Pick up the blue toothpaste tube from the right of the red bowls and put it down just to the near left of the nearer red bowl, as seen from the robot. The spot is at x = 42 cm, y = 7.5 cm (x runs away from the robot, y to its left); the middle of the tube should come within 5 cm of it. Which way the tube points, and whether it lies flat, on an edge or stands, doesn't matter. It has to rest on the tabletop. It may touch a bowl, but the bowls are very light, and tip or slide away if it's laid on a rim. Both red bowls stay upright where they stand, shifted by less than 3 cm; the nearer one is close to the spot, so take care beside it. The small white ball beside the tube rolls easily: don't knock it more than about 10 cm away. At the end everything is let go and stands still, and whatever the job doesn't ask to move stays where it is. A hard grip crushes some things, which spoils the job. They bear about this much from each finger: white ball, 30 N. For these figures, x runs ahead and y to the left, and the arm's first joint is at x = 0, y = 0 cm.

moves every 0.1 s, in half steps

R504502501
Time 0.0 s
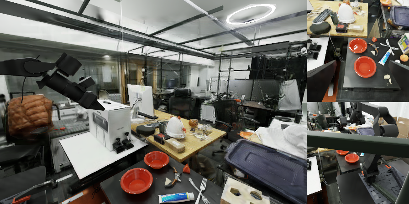C510 R444527378557563553568501426086

R517504506500504500500
R533508514499506502500
R552516521499510502500
R567526526501512504500
R583534529501514504500
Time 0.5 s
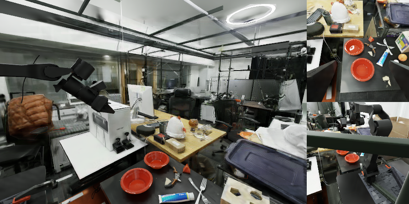C510 R455532383559565548562501422086

R596544530501518504500
R604558529499520504500
R611570527499522504500
R618586521500522506500
R620600515500522506500
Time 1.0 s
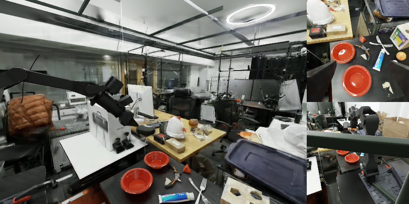C510 R482551389564568536547502412086

R618612508501524504500
R612622502499524504500
R605632491499524504500
R597636484501524504500
R585640477501522504500
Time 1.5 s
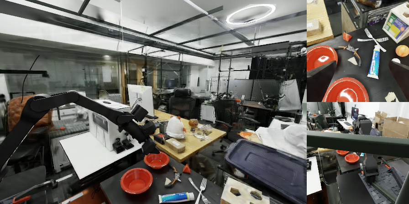C510 R508585386567572521528502404086

R574640471501522504500
R561636466499520504500
R549626464499518502500
R536614464499516502500
R527598467502514501500
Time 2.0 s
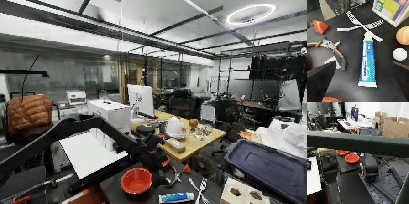C510 R519617377567574509512501401086

R518580473502512501500
R512560479500508500500
R508532488
R504510495
hold
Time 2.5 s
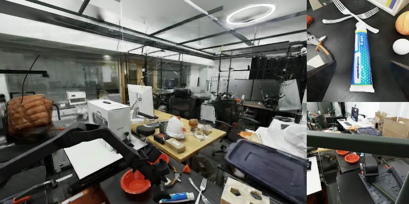C510 R521628373567574506507501400086

hold
hold
hold
R508508501500502500478
R516516502501502498478
R520520503501500498490
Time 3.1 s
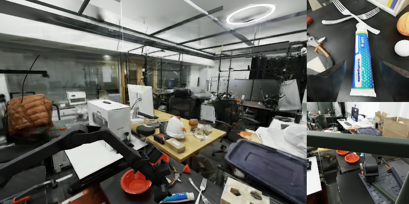C510 R523630374568574505506502400060

R520524498500500500509
R520520498
R516516502
R513514500501500498500
R513514500
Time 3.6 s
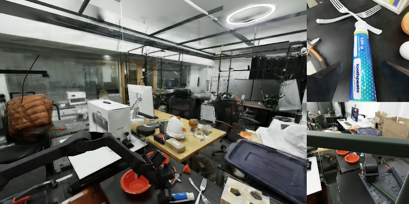C510 R527635373568573505506502400064

R512512502
R511510504
R510510501
R508510501
R509508499
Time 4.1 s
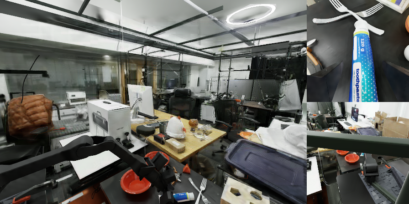C510 R529638373568573505506502400064

R506506502
R505504504
R506506502
R506506500
R506506500
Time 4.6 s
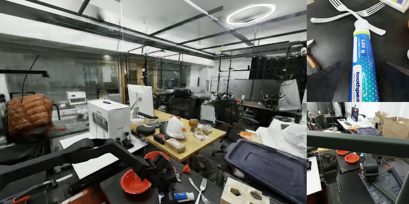C510 R531639374568573505506502400064

R506506500
R506508502
R506508502
R506508502
R506506502
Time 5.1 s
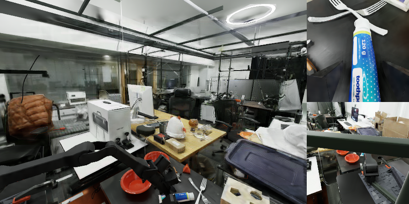C510 R532641374568573505506502400064

R506506500
R504502501
hold
hold
hold
R499500502501500498495
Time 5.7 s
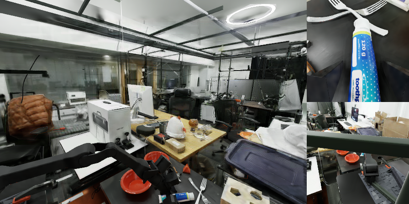C510 R533642374568573505506502400062

R500500500500500500495
R500502500500500500490
R500498500500500500490
R500500500500500500495
R500502500500500500490
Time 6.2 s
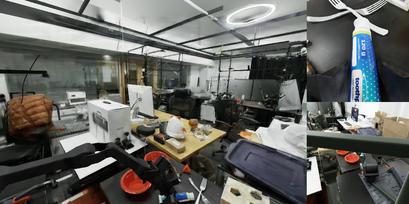C510 R533642374568573505506502400044

R500498500500500500490
R498502499500500500490
R500500500500500500490
R500502500500500500495
R500500500500500500490
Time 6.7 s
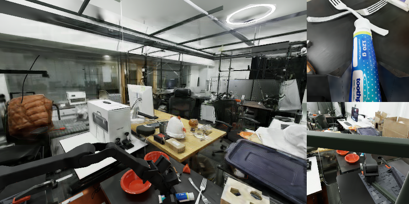C510 R533642374568573506506502400035

R500500500500500500495
R500500500500500500495
R500488500500500500495
R498476499500500500505
R498472499
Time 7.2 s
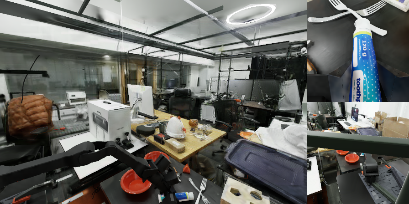C510 R532640374568573505506502400035

R501470498
R503468499
R500470500
R500470500
R500468500
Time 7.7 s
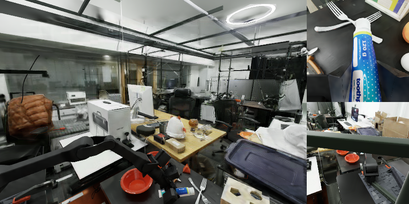C510 R532633373568573505506502400035

R500472500
R500470500
R500468500
R500470500
R500470500
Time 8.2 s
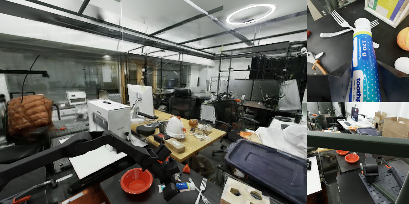C510 R532626373568573505506502400035

R499468497
R501470498
R499482502
R501492503
hold
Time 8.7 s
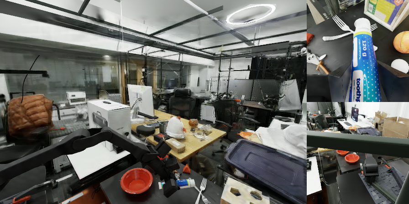C510 R532622373568573505506502400035

R502496501
hold
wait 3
R496500505
R485502518500496500500
R468504542500490500500
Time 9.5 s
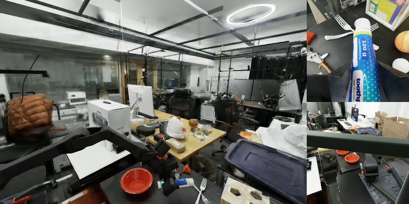C510 R530622375568573506508502400035

R449508560500484500500
R429512575500480500500
R411514583500478500500
R398512585500476500500
R382514581498472499500
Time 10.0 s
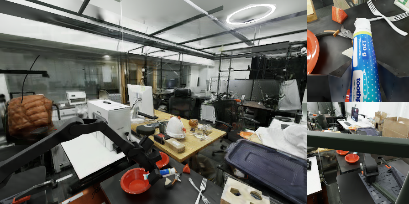C510 R510624394566573519526502403035

R369512577498470499500
R360512567500470500500
R355508555500470500500
R354508540500470500500
R359504526498472499500
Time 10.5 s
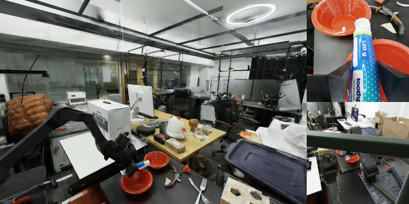C510 R475625407559573535550501413035

R367502516498474499500
R379500506500476500500
R395500497500480500500
R415496493500484500500
R437498492500486500500
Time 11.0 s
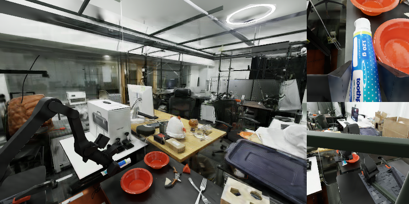C510 R449624407552573545565501424035

R465498496500492500500
R486500497
hold
hold
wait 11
R502512501
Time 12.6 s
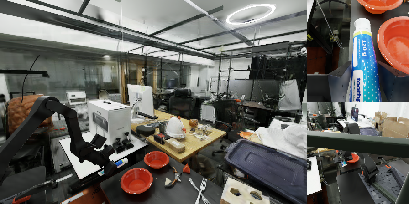C510 R446624407551573546567501425035

R502524501
R503530499
R502522501
R504520501
R504524501
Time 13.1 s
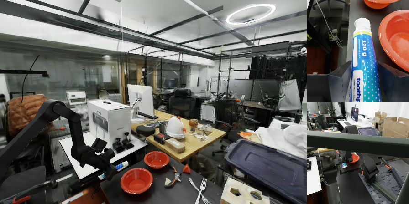C510 R446630407551573546566501425035

R502526501
R502522501
R503520499
R502518501
R502518501
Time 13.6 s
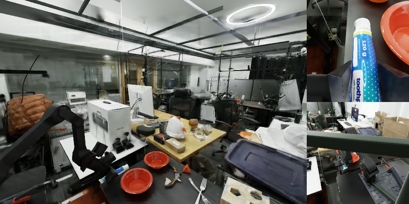C510 R447635406551573546566501425035

R500516500
R502514501
R502512501
R502508501
R502508501
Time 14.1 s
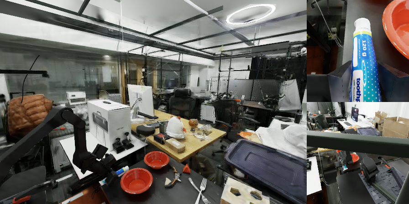C510 R447638406551573546566501425035

R500510500
R500510500
R500510500
R502510501
R502510501
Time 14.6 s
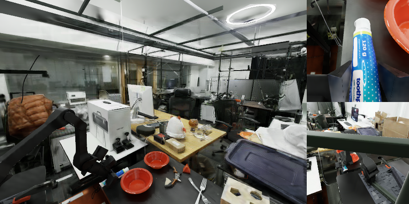C510 R447640406551573546566501425035

R500510500
R502508501
R502508501
R500510500
R500508500
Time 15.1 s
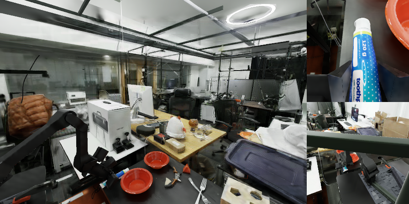C510 R447642407551572547566501425035

R500504500
R499506497
R501504498
hold
R499504497
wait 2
R500502500500500500525
R500500500500500500525
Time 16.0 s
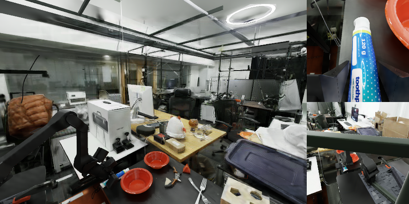C510 R447643407551572547566501425053

R498502499500500500516
hold
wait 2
R498486499
R497476497
R497470497
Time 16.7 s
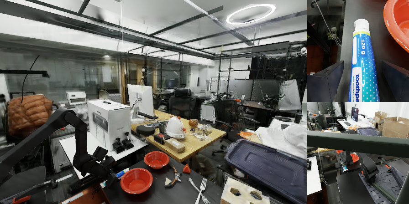C510 R447640406551572546566501425061

R496480499
R495482496
R494476494
R494472494
R497482497
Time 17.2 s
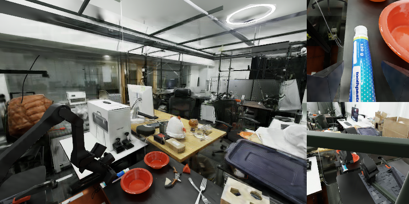C510 R446634405551572546567501425061

R495482496
R490478492
R488472492
R494484494
R493484495
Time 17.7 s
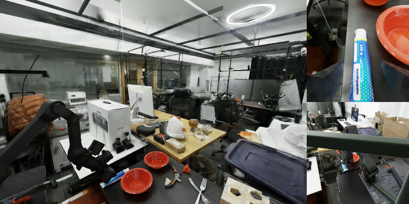C510 R444629403551572546567501425061

R490480492
R489474490
R494484494
R496494499
hold
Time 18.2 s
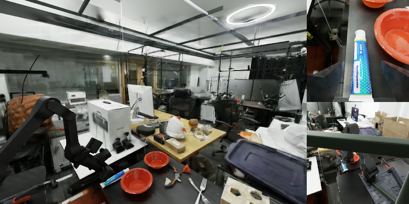C510 R442626402551572546567501425061

hold
hold
hold
hold
hold
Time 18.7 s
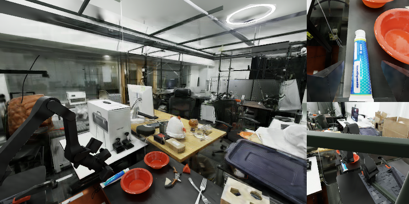C510 R442626402551572546566501425061

hold
hold
hold
hold
hold
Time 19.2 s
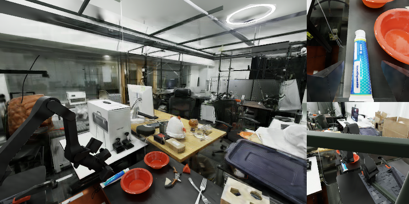C510 R442626402551572546566501425061

done
